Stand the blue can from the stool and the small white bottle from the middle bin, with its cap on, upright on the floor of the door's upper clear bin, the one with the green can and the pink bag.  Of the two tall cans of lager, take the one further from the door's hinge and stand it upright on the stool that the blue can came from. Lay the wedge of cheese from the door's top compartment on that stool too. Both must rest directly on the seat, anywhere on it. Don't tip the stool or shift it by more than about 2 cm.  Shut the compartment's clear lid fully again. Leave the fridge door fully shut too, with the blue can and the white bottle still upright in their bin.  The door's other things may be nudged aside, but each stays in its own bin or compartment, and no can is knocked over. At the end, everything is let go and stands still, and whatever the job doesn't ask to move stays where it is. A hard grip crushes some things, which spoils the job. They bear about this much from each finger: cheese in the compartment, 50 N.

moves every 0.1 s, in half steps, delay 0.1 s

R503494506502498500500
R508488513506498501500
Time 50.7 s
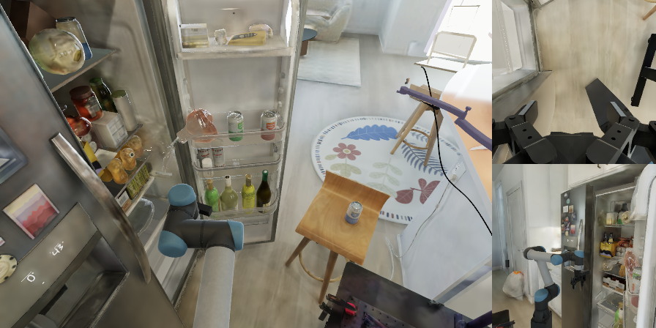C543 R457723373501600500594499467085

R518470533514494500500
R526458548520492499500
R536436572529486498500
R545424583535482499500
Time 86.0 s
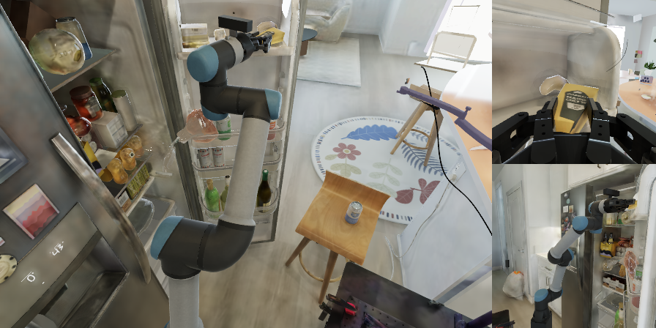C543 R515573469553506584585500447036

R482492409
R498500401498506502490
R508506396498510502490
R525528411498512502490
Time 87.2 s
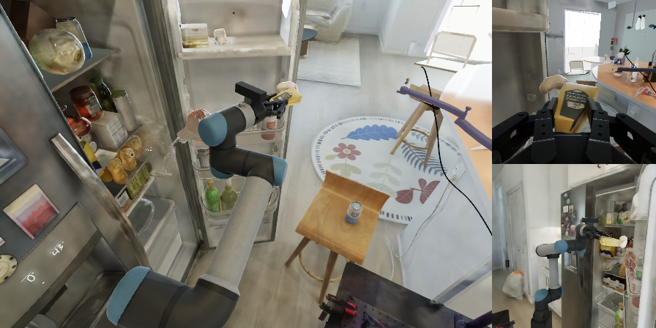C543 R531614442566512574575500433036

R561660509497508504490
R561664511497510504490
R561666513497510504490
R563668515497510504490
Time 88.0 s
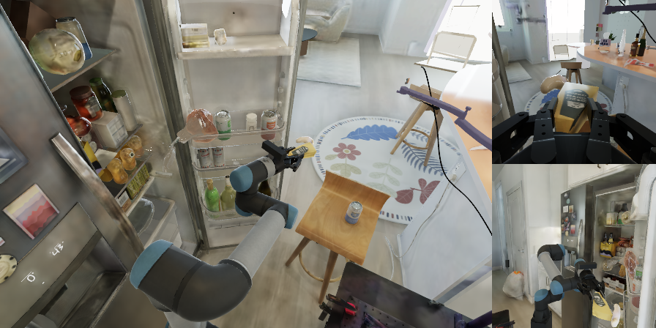C543 R553674445574518565566501425036

R563672513497508504490
R563672513497508504490
R563672515497510504490
R563672515497510504490
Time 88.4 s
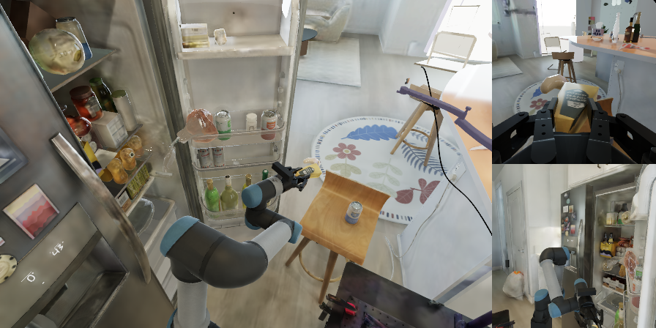C543 R564704448577520561562501421036

R563672515495510503490
R563674513495508503490
R563672513495510503490
R561664513498510502490
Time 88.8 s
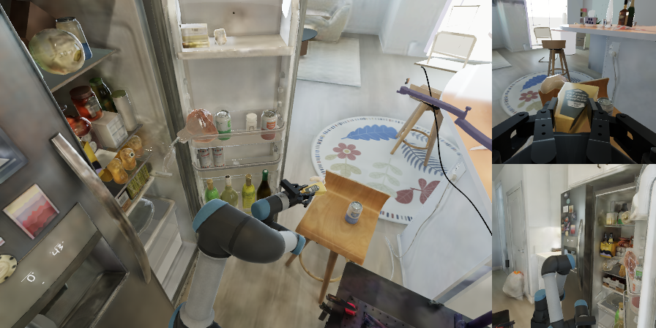C543 R576735450580523556557500418036

R559656514498510502490
R547630511500506502490
R539608509500506502490
R525568506
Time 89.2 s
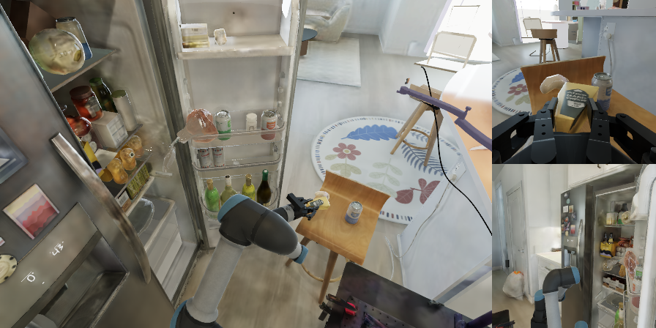C543 R585761452582525551553500415036

R519548507
R510520503
R504510503
hold
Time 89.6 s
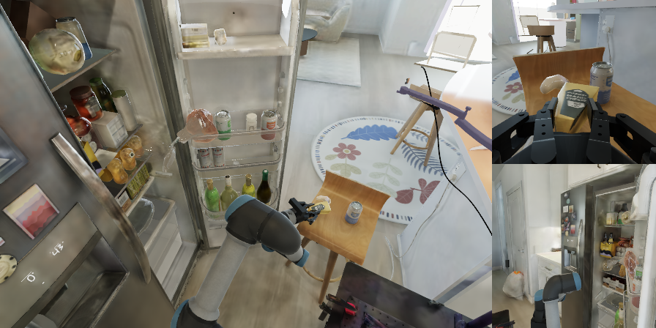C543 R588769452583526550552500414036

hold
R508510503
R511520506
R527544512503500496490
R536560515
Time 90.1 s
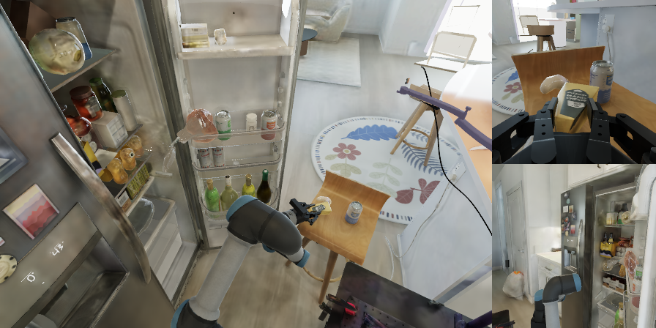C543 R589771453583525550552500414036

R546576517503500492490
R546578517503500492490
R538568515503500492490
R531556512
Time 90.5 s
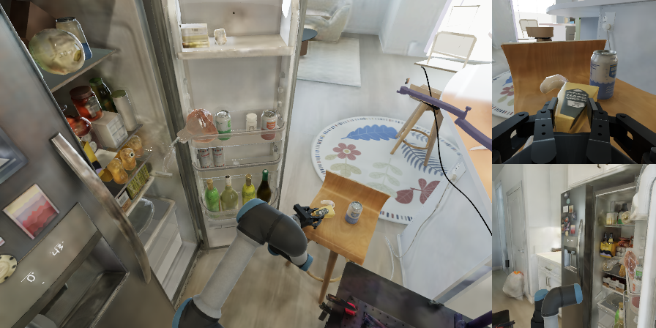C543 R597784456584521550551500414036

R515542506
R506538503
R500532500
R500528500
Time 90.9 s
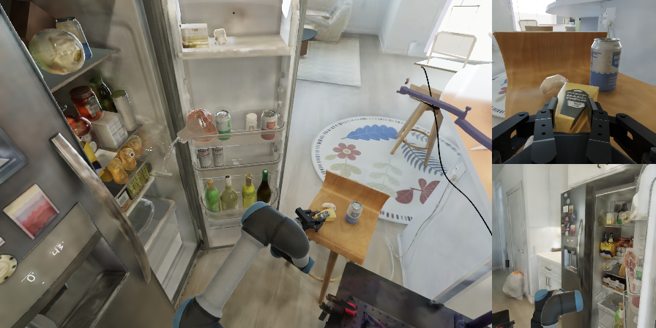C543 R600791457584520550551500414036

R500518500
R500508502
hold
hold
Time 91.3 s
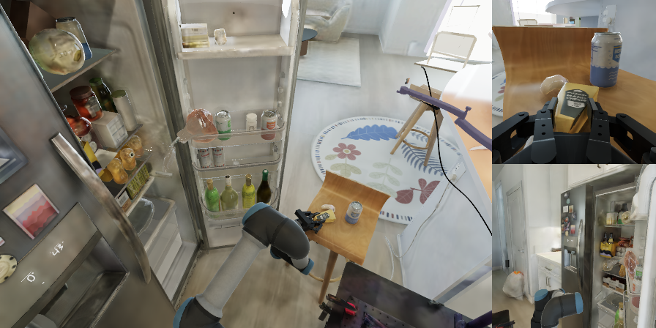C543 R600794457584520550551500414036

R498504502
R498504502
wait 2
R500500500502500500524
R500500500502500500524
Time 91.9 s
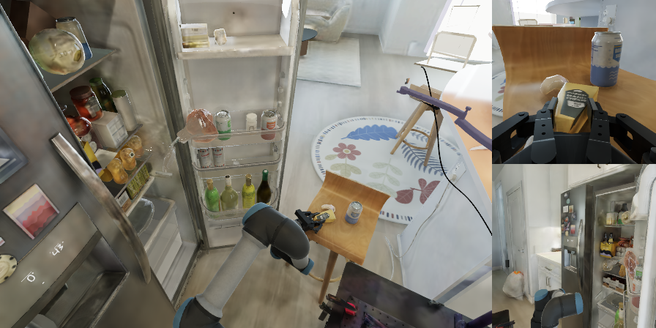C543 R600794457584520550551500414036

R500500500502500500524
R500500500500500500518
R496490497500500500505
R494480497
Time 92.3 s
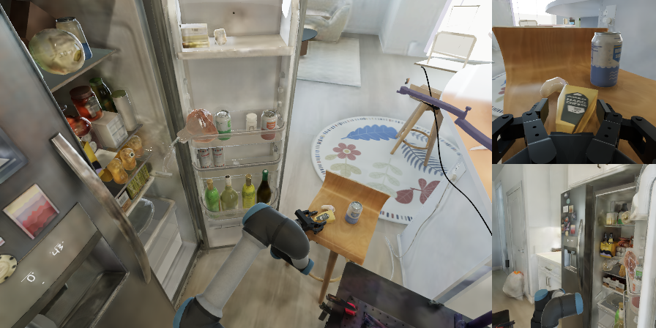C543 R600794457584519551551500414059

R491454495
R489432492
R505424493497504508525
R523428495494510513525
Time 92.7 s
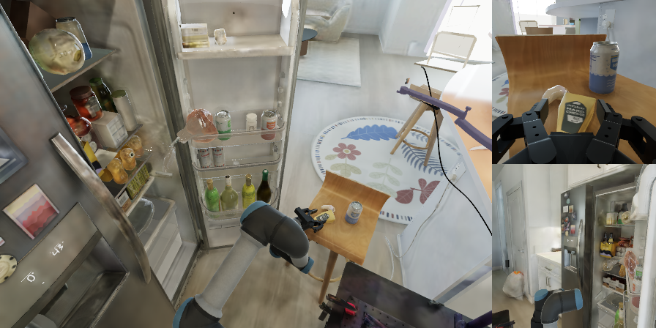C543 R599787456584520550551500414060

R558440502488516525524
R580448503486520530512
R600452506483524538500
R604450506483526538500
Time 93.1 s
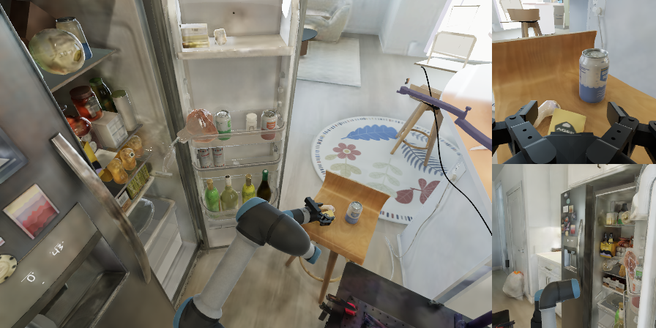C543 R609778456584537540543500410084

R594452505485524534500
R580456503488520529500
R555466500492514517500
R538472499494510511500
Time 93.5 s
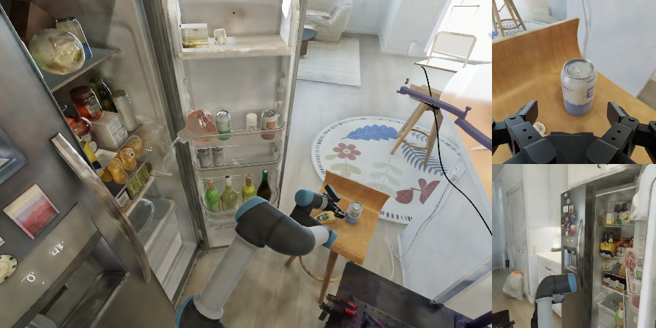C543 R624773458578558524530498405084

R518482499
R510486497
R503488496
R503488496
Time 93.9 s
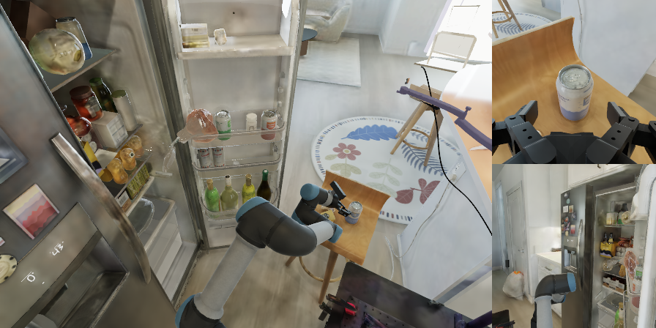C543 R627771458576561520527497404084

R502488498
R502488498
R502492498
R502494498
hold
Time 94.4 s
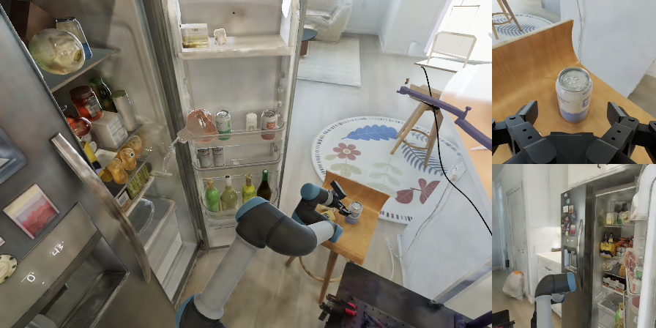C543 R628770458577561520527498404084

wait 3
R508506501
R516512504
R535530509498498500500
R550544515
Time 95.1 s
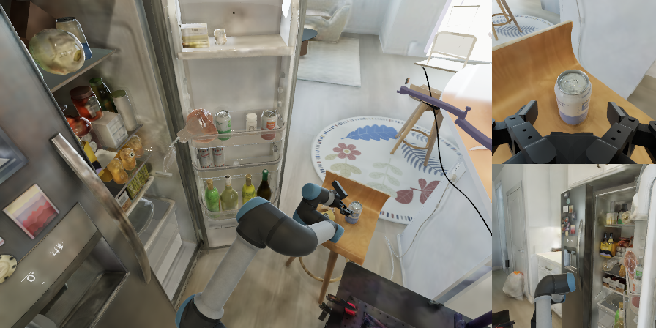C543 R630770458577561520527498404084

R554550516
R549548513498500502500
R541546510
R539546509
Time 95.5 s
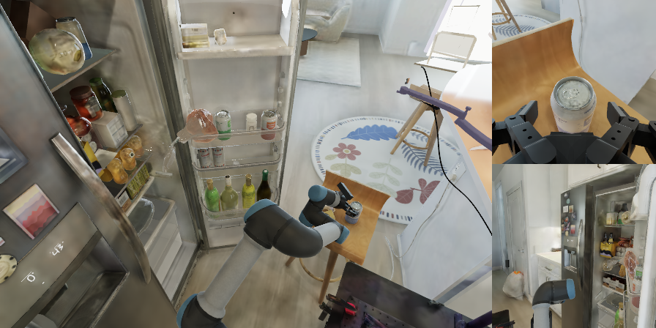C543 R638775460577560520528497404084

R531540508
R525536508
R514528504
R506520501
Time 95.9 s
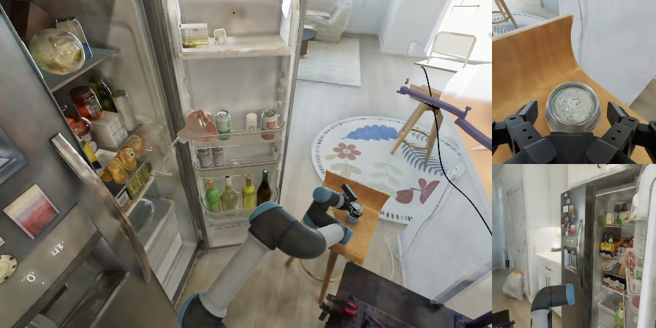C543 R644780462577561520528497404084

R500516500
R498516500
R498516500
R498514500
R498510500
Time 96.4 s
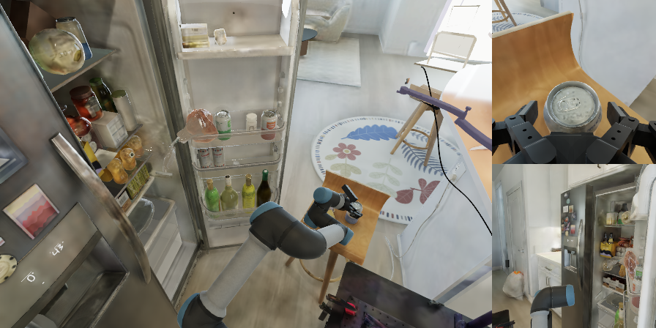C543 R645782462577561520528497404084

R500506500
R500504500
hold
hold
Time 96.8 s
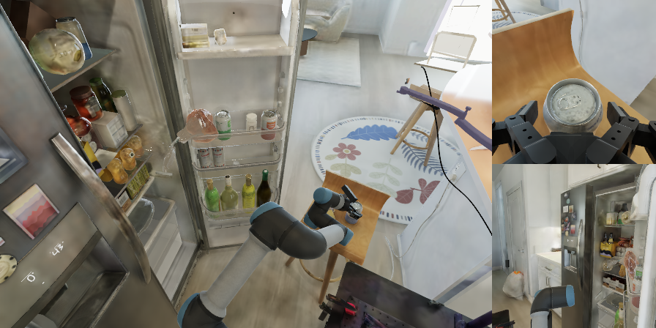C543 R644782462577561520528497404084

hold
R500502500500500500460
R500500500500500500460
R500500500500500500460
R500498500500500500460
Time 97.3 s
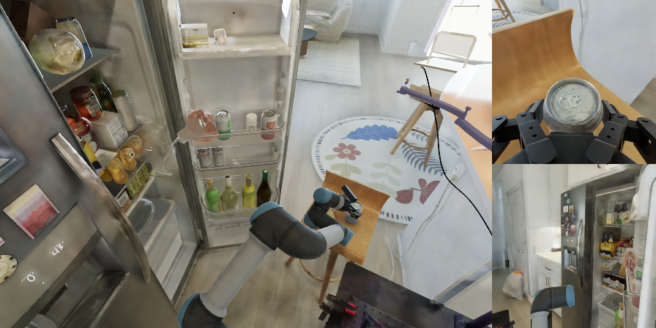C543 R644783462577561520528497404065

R500498500500500500460
R500498500500500500460
R500498500500500500460
hold
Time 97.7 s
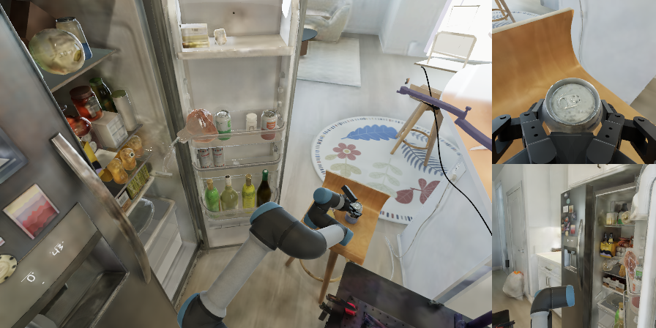C543 R644783462576561520528497404063

R498486500
R496474499
R490444499
R484416498
R474396496
R466392495500496498490
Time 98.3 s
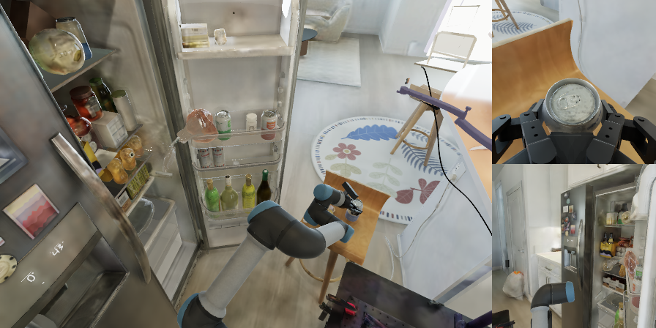C543 R643774461576562519528496404063

R441394492503486496490
R419394487505478497490
R391396483505470497490
R379394481505466497490
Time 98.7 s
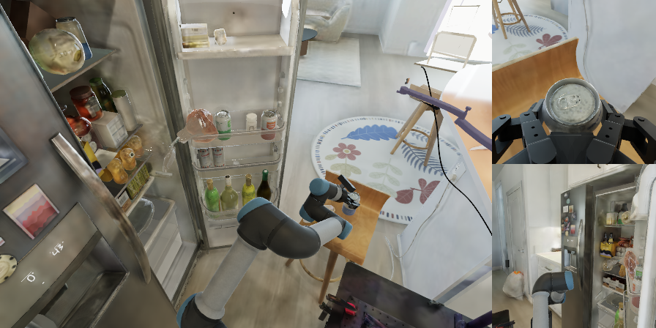C543 R632758459574561527536497407063

R370394480505462497490
R370394478506462497490
R370394478506464497490
R372396478507464495490
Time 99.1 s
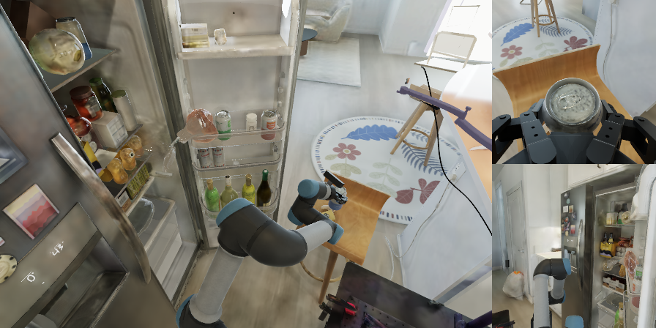C543 R609742454566560544556498417063

R370396480507464495490
R370398478506462497490
R370396480506462497490
R369396482506462497490
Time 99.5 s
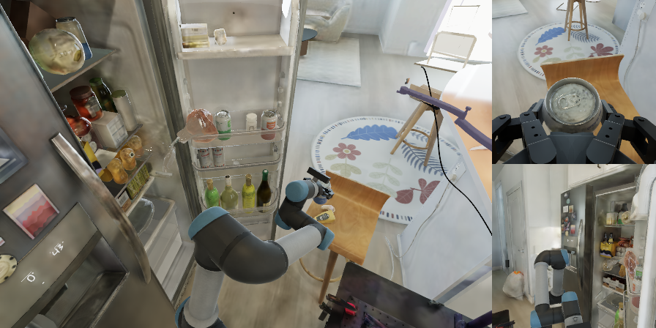C543 R589728451557558558571500430063

R371394484507464495490
R371396486506464497490
R370396488506464497490
R370396492508464497490
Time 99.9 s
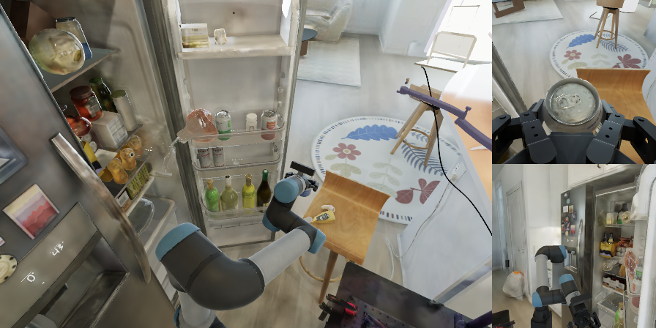C543 R564708448541555573587501451063

R370394494508464497490
R371394496508464497490
R373392498508464497490
R373390500511464495490
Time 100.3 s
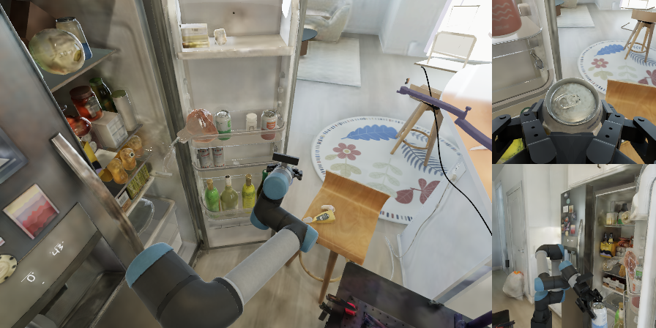C543 R541691447523552582596502472063

R374388505513464496490
R374386505512464498490
R376388507510464497490
R378390505510466497490
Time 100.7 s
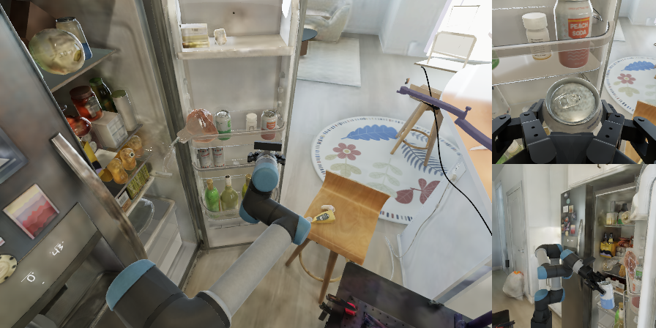C543 R519673448505546588600502494063

R392404505510470497490
R409416501508474497490
R437442499506482497490
R458458498505488497490
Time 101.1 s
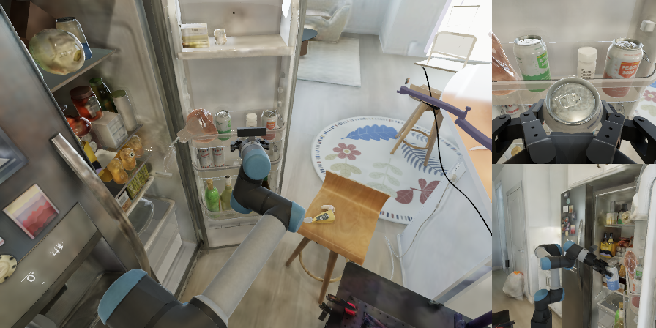C543 R503659449490543590599502510063

R478476499
R488482498
R494488497
R496490497
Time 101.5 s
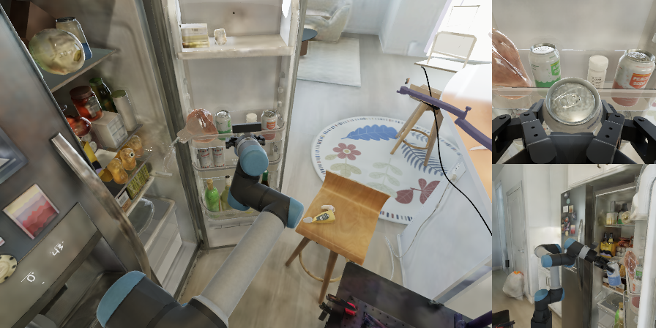C543 R498655449486542590599500515063

R496490497
R496490497
R496492497
R498496498
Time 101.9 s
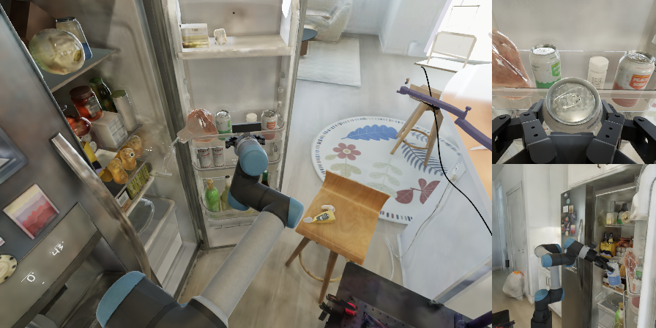C543 R498654449486541590599500515063

hold
hold
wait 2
R500490502498500500490
R499478504496500499490
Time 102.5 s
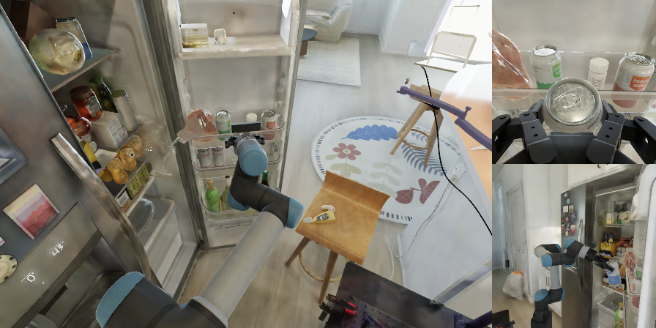C543 R498654449486541590599500515063

R501450510488498498490
R502430514482496498490
R502416533478494497490
R501416549478494497490
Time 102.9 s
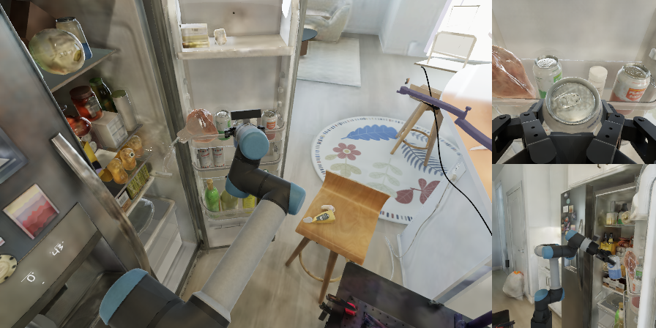C543 R498643450485548587599500517063

R498442585482496498490
R497464607484496498490
R494496618490498499490
R494508614492498499490
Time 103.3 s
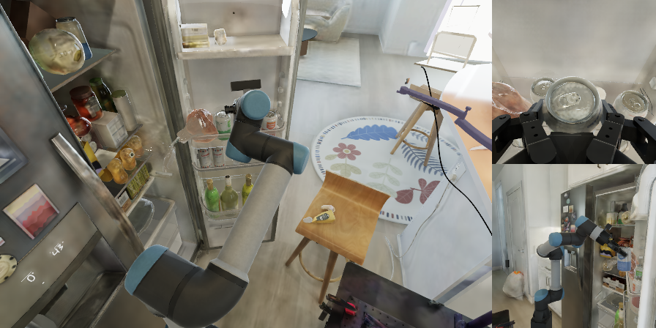C543 R497632465484556581598500520063

R494538586
R497558562
R500578528
R502586516
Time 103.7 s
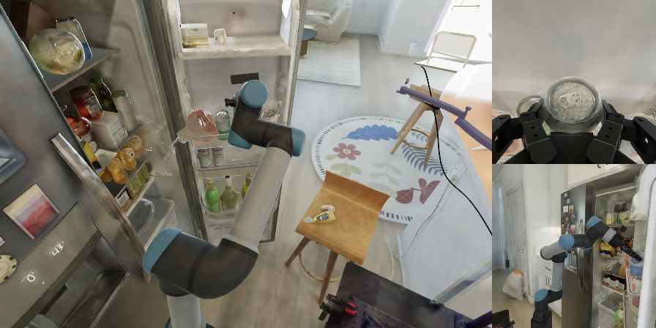C543 R496638479484558580598499520063

R501586506
R500576502
R500558502
R498546500
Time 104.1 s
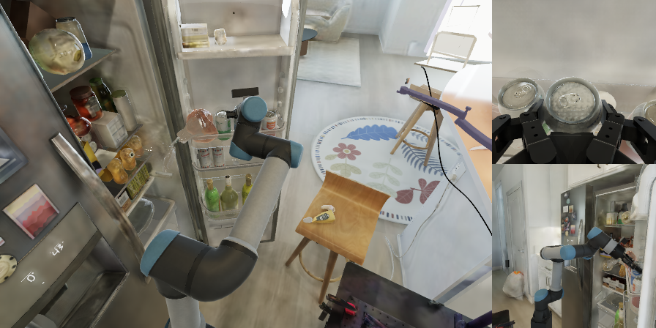C543 R497652480484559579598500520063

R500532500
R498526498
R500516498
R498508500
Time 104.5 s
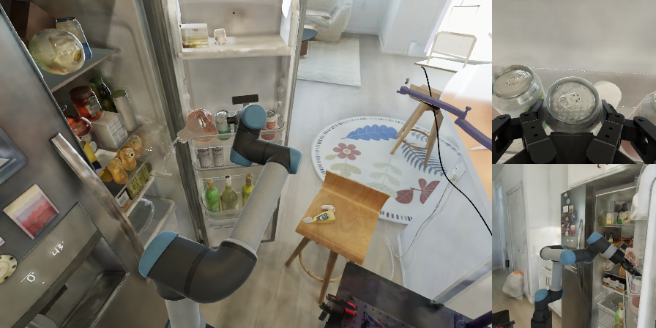C543 R497657480484559579598500520063

R500502500
hold
hold
R500502500498500500514
R500500500498500500512
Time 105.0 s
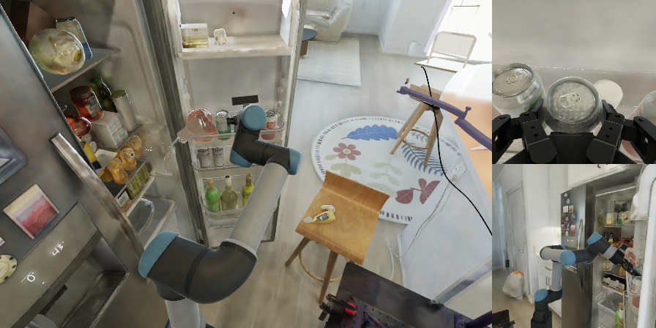C543 R496658480484559579598500520063

R500500500498500500512
R500502500500500500508
R501492494
R504482488
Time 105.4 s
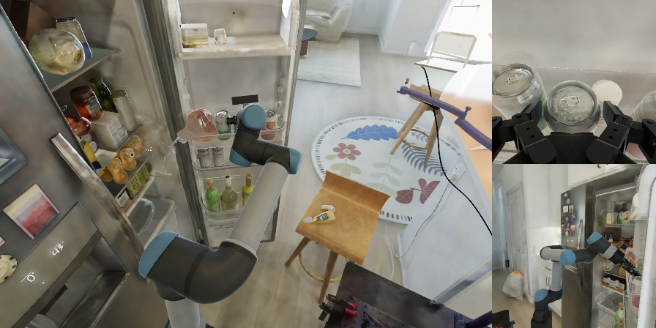C543 R496658480484559579598500520075

R506458475
R509442465
R510426455
R510424455
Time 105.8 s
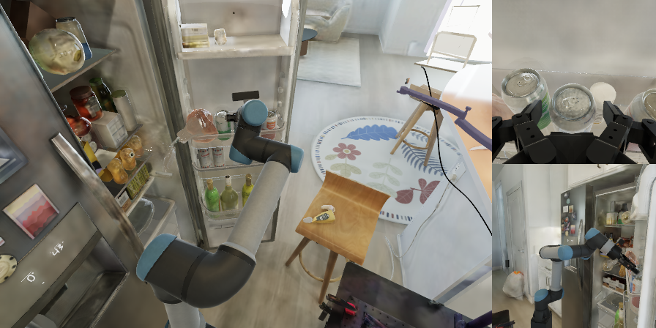C543 R497650475484559579598500520075

R507422452503502506485
R503424452507504511485
R488426444516512530485
R476426438524520544500
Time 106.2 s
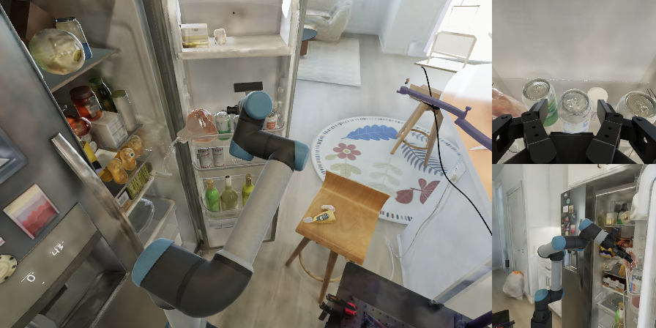C543 R498637467482556581598504519060

R466424429534528561500
R462420426537530566500
R459410434536528572500
R455400445534524573500
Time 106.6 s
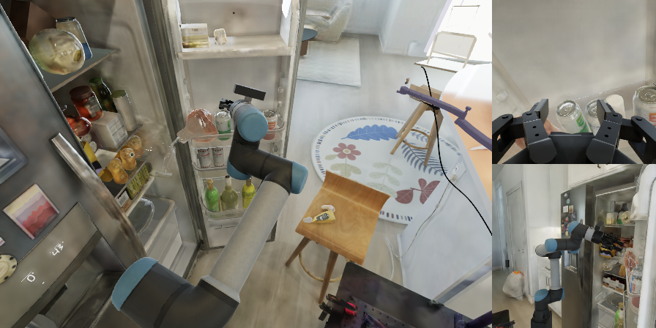C543 R492623455480531593593537507059

R454382469530516573500
R450372485526512572500
R451358503523506570500
R452358513519504569500
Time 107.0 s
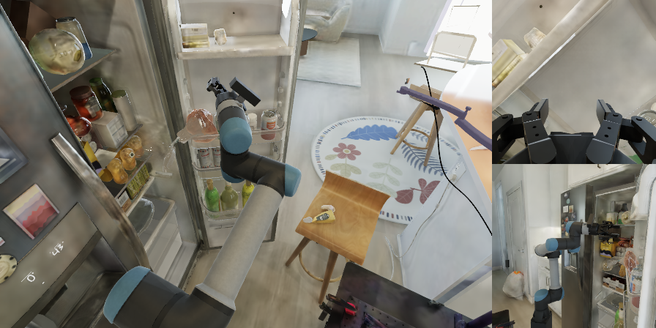C543 R483600449483503598568573509059

R453358520519500567500
R453360522519500567500
R455368520517500563500
R457374520516502559500
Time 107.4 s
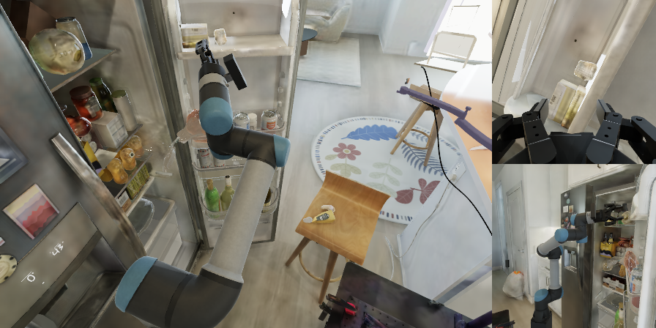C543 R475577451486486598537591518059

R465398519513502550500
R471416518512500542500
R482448514506500527500
R488466512504500517500
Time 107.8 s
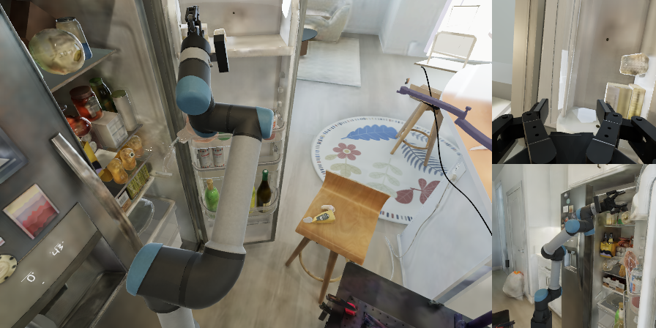C543 R469556453493473596506596528059

R497490510499500508500
R499500510
R501506508
R501506506
